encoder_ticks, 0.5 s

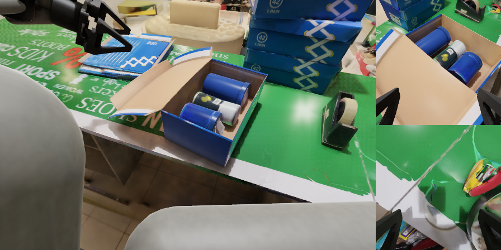R joints -108 114 -111 -125 41 57 -30, 222 -420 84, 20 -8 -98, 39 -91 15, 87. L joints -51 84 -33 -111 62 14 -66, 499 193 267, 19 -84 -50, -98 -22 0, 88. Torso joints 709. Base. Camera 63 63 446, 67 -2 -74, -3 -100 0
815,3342,783,624,2513,2699,1705,87,1464,3008,1669,782,2756,2203,1297,88,709,0,0,2048

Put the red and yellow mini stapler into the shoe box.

855,3258,797,623,2286,2653,1528,88,1464,3008,1669,782,2756,2203,1297,90,709,0,0,2048
